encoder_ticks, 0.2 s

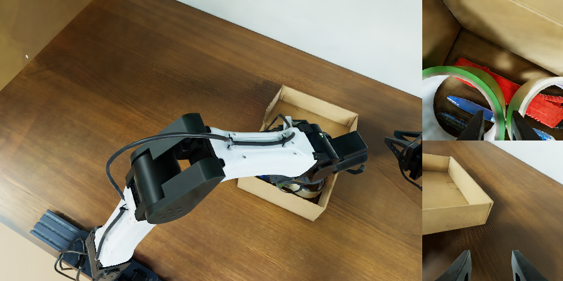R joints -7 133 93 -14 -62 -42, 535 -162 101, 38 85 -37, 88 -45 -14, 33. L joints -41 120 90 -53 -24 -69, 368 24 70, 35 23 -91, 50 -86 -2, 21. Camera 1 10 811, 41 23 -88, 49 -87 0
1972,3556,3111,1892,1338,1575,33,1581,3411,3077,1446,1772,1262,21

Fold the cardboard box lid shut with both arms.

1972,3556,3111,1892,1338,1575,34,1582,3411,3077,1446,1772,1262,21
